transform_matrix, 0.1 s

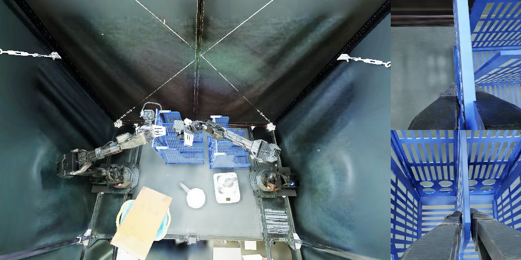R 190 108 273, -2 71 -70, 100 4 0, 3. L 234 230 295, 65 -4 -76, 3 -100 7, 3. Camera -185 17 1139, 44 -1 -90, 2 -100 2
right matrix: -0.029 0.999 -0.023 0.190 0.698 0.037 0.715 0.108 0.715 0.004 -0.699 0.273; gripper: 0.003
left matrix: 0.762 0.025 0.648 0.234 0.066 -0.997 -0.039 0.230 0.645 0.072 -0.761 0.295; gripper: 0.003

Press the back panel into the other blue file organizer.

right gripper: 0.000
left matrix: 0.758 0.025 0.651 0.233 0.074 -0.996 -0.047 0.228 0.647 0.084 -0.757 0.284; gripper: 0.000
